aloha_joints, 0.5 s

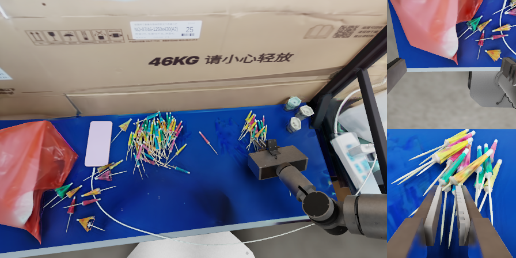R joints 148 -78 -42 64 -7 -45 -49, 521 -237 41, 75 11 -65, 14 -99 -1, 11. L joints -127 -59 131 -114 -52 116 -56, 386 447 280, 2 1 -100, 3 -100 0, 78. Camera 281 56 772, 38 -10 -92, -8 -99 8
[-2.224, -1.023, 2.294, -1.994, -0.900, 2.026, -0.969, 0.99, 2.586, -1.362, -0.731, 1.121, -0.130, -0.777, -0.856, 0.14]

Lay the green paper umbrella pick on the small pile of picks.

[-2.224, -1.023, 2.294, -1.994, -0.900, 2.026, -0.969, 0.99, 2.606, -1.364, -0.631, 1.262, -0.054, -0.903, -1.005, 0.14]
